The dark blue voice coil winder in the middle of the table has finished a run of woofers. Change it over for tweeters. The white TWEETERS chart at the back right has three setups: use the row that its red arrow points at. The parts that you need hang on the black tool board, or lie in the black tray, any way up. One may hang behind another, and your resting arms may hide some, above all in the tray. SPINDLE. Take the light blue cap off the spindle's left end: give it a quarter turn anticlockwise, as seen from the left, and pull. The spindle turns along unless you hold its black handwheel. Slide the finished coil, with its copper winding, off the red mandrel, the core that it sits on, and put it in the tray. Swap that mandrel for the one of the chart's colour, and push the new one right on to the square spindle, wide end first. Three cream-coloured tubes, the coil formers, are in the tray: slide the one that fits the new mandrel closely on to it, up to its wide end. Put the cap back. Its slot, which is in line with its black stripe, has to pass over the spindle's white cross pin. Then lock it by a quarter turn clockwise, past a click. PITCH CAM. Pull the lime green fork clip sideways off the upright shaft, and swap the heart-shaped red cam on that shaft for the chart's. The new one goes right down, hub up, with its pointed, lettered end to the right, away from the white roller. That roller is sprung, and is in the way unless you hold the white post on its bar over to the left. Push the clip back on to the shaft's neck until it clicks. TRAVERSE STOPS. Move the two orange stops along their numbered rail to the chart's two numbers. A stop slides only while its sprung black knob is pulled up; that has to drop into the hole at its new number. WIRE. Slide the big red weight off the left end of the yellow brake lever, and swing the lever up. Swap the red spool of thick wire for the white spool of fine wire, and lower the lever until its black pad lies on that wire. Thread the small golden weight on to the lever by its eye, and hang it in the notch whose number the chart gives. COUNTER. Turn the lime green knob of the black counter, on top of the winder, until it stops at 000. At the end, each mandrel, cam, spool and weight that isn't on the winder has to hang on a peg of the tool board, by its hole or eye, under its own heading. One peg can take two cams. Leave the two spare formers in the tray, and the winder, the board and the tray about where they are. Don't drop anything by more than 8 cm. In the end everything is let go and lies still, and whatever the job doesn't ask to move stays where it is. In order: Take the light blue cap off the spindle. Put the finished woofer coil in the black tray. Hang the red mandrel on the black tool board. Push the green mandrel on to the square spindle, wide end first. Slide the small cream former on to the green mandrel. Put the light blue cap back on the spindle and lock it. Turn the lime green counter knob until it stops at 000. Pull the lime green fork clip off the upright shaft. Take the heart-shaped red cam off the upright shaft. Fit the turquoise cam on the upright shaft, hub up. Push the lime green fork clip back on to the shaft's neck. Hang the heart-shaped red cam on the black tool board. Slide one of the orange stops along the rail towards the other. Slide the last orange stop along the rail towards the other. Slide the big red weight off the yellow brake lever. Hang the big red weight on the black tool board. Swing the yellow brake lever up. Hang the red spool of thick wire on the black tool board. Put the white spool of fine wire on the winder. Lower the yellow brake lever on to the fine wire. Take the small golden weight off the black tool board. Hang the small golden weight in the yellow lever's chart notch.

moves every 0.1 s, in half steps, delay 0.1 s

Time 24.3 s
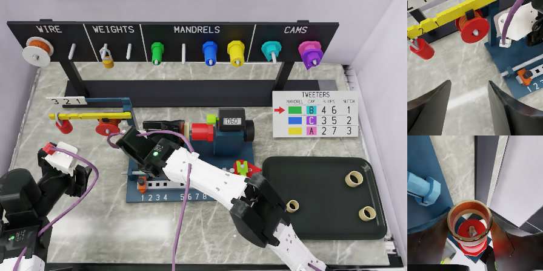C563 R489712358512561578498422562060 L429690327531535588591517461057

R498494499
R500494500
R502494501
R503494499
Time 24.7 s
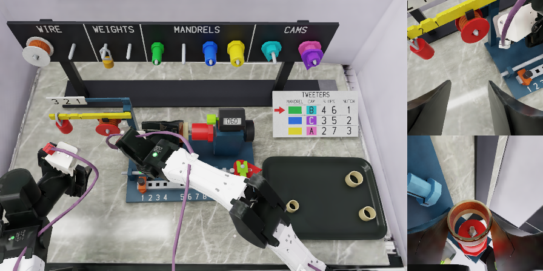C563 R488712358512561578498421562060 L429690327531535588591517461057

R503494499
R503494499
R503494499
R503494499
R503494499
R503494499
R502496501
R503496499
R503496499
R486496496498502496490 L500500500500500500513
R470500490495502492490 L500500500500500500513
R471466472496502495490 L500500500500500500510
R482460450496504495490
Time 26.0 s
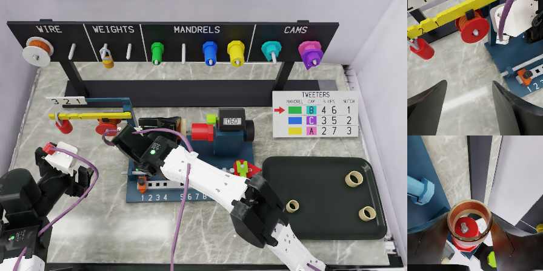C563 R485706359510560580499420560060 L429690327531535588591517461070

R523460417488504485490 L500492504503500502500
R549444403486506484490 L499482509509502504500
R573428402483506489490 L538472515533524519500
R589410403482508498490 L580462521555548533500
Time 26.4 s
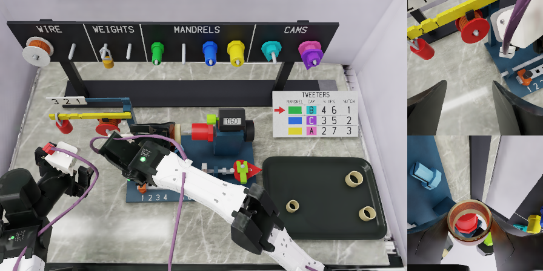C563 R484699348512562578495422563060 L429689327531534589590518461070

R613424418477514502490 L609472523568562542500
R626452431471518500490 L616488520570566543500
R640498438460520496490 L608492525573562542500
R648526441452522493490 L606488528574560541500
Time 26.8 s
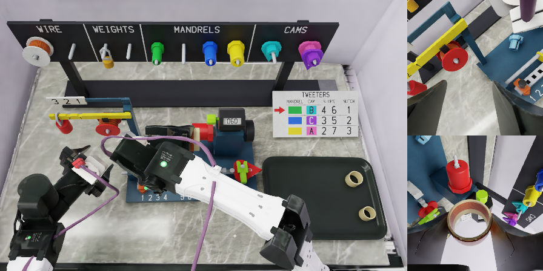C563 R498683337513566574500425566060 L445687330552519583572543445070

R662544448448522492490 L606496531575558539500
R667544448445520493490 L609498530576558537500
R666542446446520496490 L611498538575558534500
R662540445447518501490 L611494546576556533500
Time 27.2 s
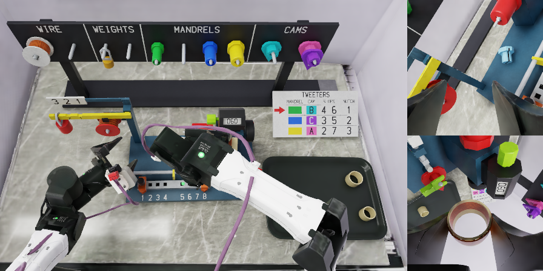C563 R522685331522578559505439579060 L461694336572512568545567441070

R659544446446516503490 L611504550573556531500
R657548445444514506490 L611502557573556528500
R653546444444514509490 L607512555566556526500
R650546442444512514490 L603528550557554525500
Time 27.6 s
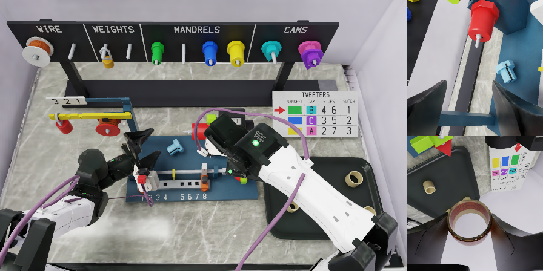C563 R549687326526588540518454587060 L478702346586511549518585450070

R645546441446512517490 L580524538546542520500
R641546444447512523490 L559520526532530516500
R631552452449512524490 L549514513515516510500
R621560459449512527490 L550512511501506506500
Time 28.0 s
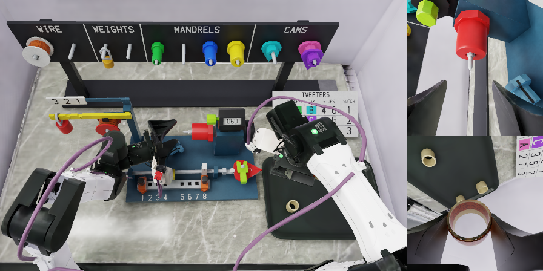C563 R575690321524595521533471590060 L489707354593512536501594466070

R602570478457510527490 L542516501496504502500
R589578495464508527490 L525520497493502503500
R560600517468506524490 L504520498493498503500
R539616535473506523490 L497514501494498501500
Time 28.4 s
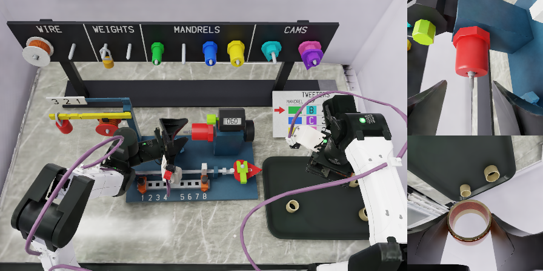C563 R595695319519598507546485587060 L496707354594512532499595468070

R500636559481504519490 L497512501
R470650576486504517490 L497512501
R453656577490502515490 L497512501
R446656572491502513490 L497510501
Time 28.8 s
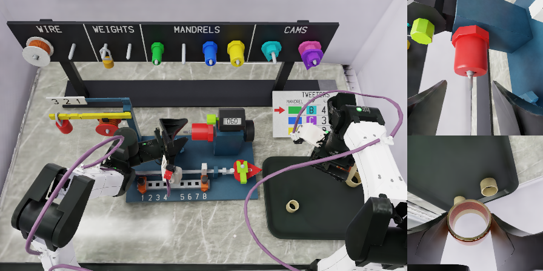C563 R599711328516599500548493587060 L496707354594512532499595467070

R456638538491504513490 L496510500
R469620511490506512490 L496508500
R477590488487508513490 L497506501
R480570480485506512490 L498506499
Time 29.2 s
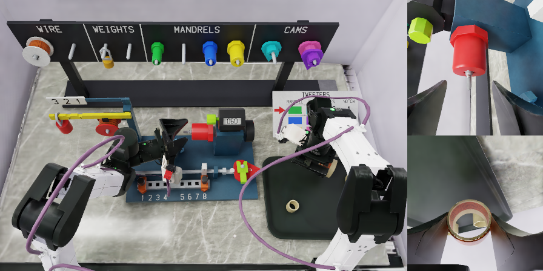C563 R595727336515599499547494588060 L496708355594513532499594467070

R485548483486506510490 L491504496497498501500
R488536482486506507490 L482500495500496500500
R487532480486506507490 L483500494
R487534480485506509490 L487500491
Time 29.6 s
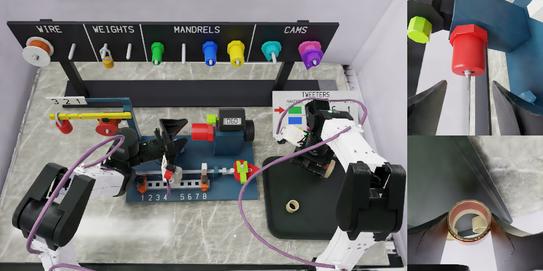C563 R595730337515599500547493588060 L496708355594513532499594466070

R485534479485504509490 L490496493
R487534480485504509490 L492492495
R487534480485504509490 L492492495
R487534480485504509490 L493492496
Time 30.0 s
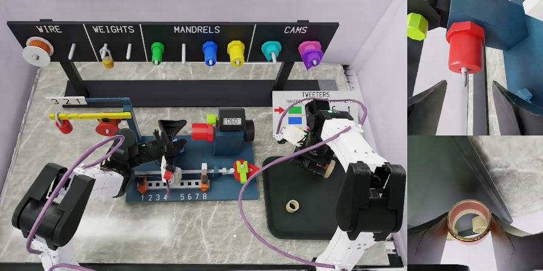C563 R595730336515599500548493588060 L495709354593514533498594465070

R487530480486504507490 L495486497
R489518484488504507490 L498482499
R492504487494502506490 L500480500
R495498492 L502486501
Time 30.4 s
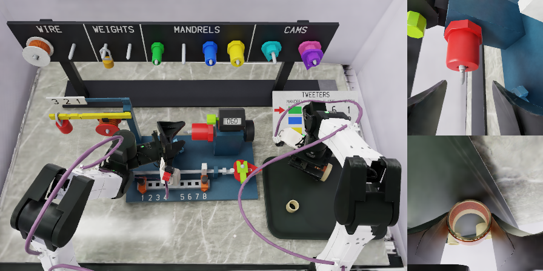C563 R594734335512599495549498587060 L494709354593514533499594465070

R498498496 L500496500
R499496497
hold
hold
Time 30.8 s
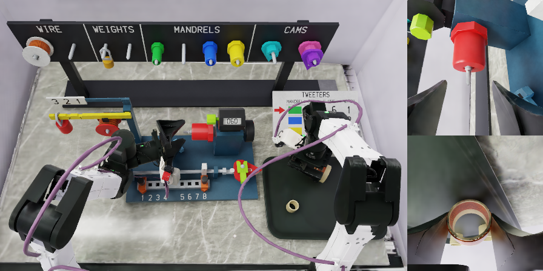C563 R593734334511599494549500587060 L494707354593513534499594467070

R502496501 L500504500
R502498504 L500504500
R502498504 L500504500
R502498504 L500504500
R502498504
R502498504 L500504500
R502498504
R501498503
R501498503
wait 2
L502504501499500502516
L499504502499498502516
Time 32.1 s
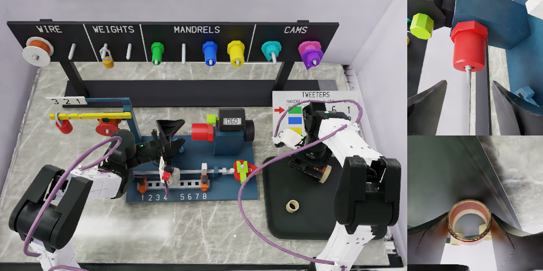C563 R593734334511599493549500587060 L494707354593513534499594467072

L514504504499498502511
L527504506
L543502507
L555502507
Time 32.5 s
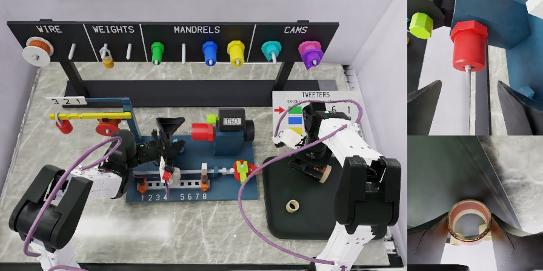C563 R593734334511599493549500587060 L495708354593513535499594467086

L557502508
L551504509
L537504509
L528502508498498499500
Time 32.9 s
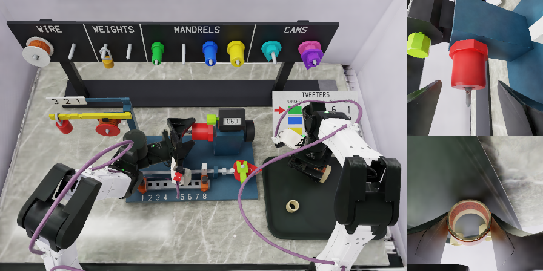C563 R593734334511599493549500587060 L502707354593513533498595468086

L519502507
L515502507
L515500507
L515496507
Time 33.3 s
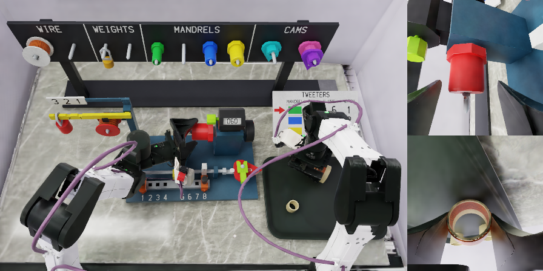C563 R593734334511599493549500587060 L503708354593514534498594467086

L515496507
L515496507
L511498505
L506500502
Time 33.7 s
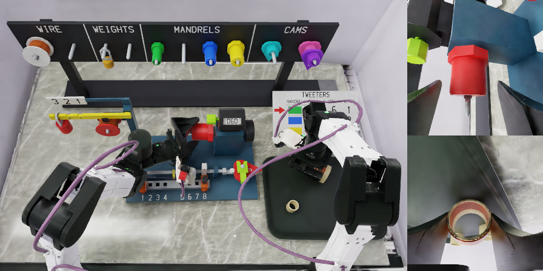C563 R593734334511599493549500587060 L505708354593513534499594467086

hold
hold
hold
R500498500500500500527 L500498500500500500460
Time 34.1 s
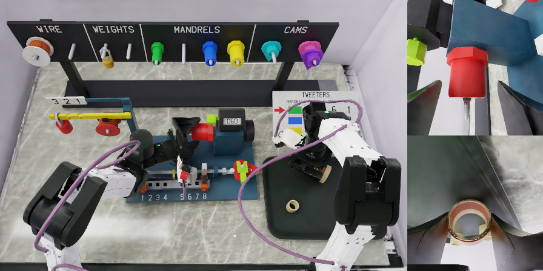C563 R593734334511599493549500587060 L505708355593513534499594466086

R500498500500500500527 L500498500500500500460
R500498500500500500526 L500498500500500500460
L501502498499500502460
L501502498500500500460
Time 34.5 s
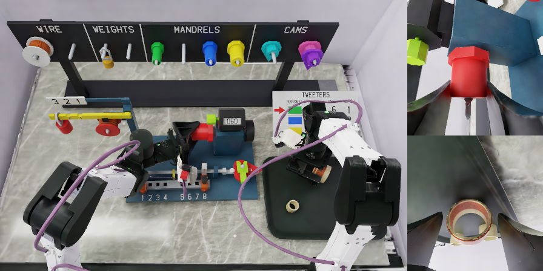C563 R593734334511599493549500587086 L505708355593513534499594467050

L501500498500500500460
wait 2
R499500497
R500476500
R500454500 L499500497500502500490
R496428495500502500500 L481492493504504500490
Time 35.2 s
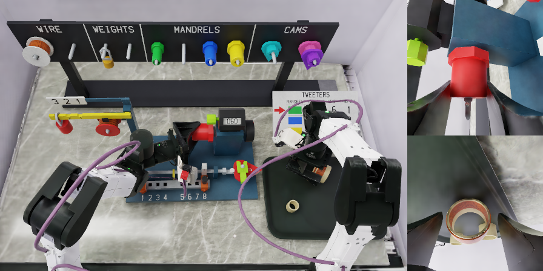C563 R593733335511599494549500587086 L505708355593513534499594467050

R493416486497504501500 L462482489508506498490
R478410467498510503500 L448482488510504499490
R464410456500516504500 L440482485510506499490
R435448424502528511500 L443484485509506501490
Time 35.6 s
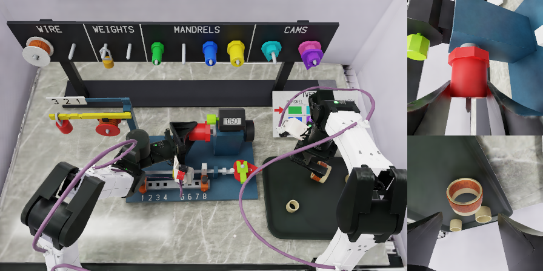C563 R593719336511599498551496586086 L502707355593512534499595468050

R411482402505536515500 L445484486507506500490
R397518376502542518500 L446486484506506499490
R392536368501542520500 L446488484504506500490
R411538402504536517500 L444488483504506500490
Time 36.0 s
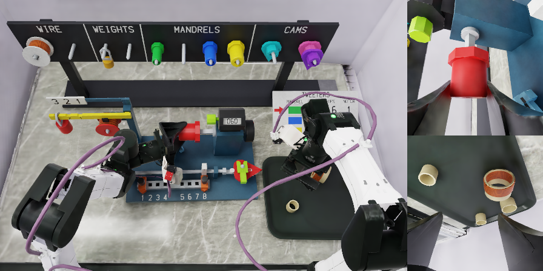C563 R581713321506600501560495580086 L495707355593512534499595468050

R432534432506530513500 L445492481504506500490
R461552472502520508500 L445492481504506500490
R479576491495514504500 L446492480504506500490
R491570496490508501500 L442488484503504499490
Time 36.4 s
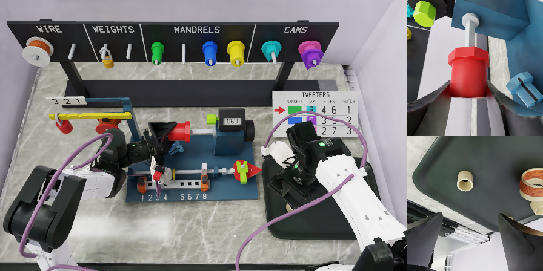C563 R572715310501600505568496573086 L488708354593513534499595468050

R493556496488506500500 L438478489504502498490
R494540494490504501500 L435458482489482481490
R494534491490504501500 L436436470475468465490
R495534490490504501500 L450422444458454447490
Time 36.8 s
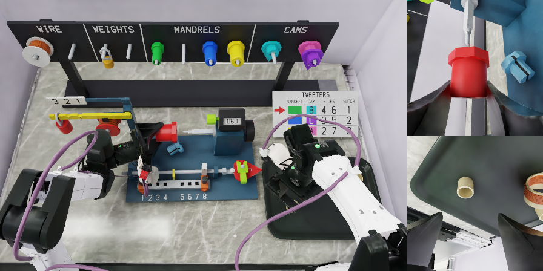C563 R571719310501600504569496572086 L478709354591513538503592461050

R496532488490504501500 L458408437448446437490
R496534488490502501500 L461412435441438433490
R496532488490502501500 L459426435435434434490
R495528490490502501500 L460424455436432433490
